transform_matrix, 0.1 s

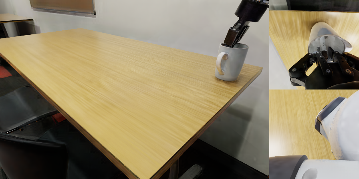R 459 -235 102, 28 0 -96, 2 100 1, 30. Camera 287 444 276, 59 -65 -47, -74 -67 -1
matrix: -0.960 0.023 0.280 0.459 0.024 1.000 -0.001 -0.235 -0.280 0.006 -0.960 0.102; gripper: 0.030

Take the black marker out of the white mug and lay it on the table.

matrix: -0.960 0.030 0.278 0.458 0.028 1.000 -0.009 -0.235 -0.279 -0.001 -0.960 0.101; gripper: 0.000
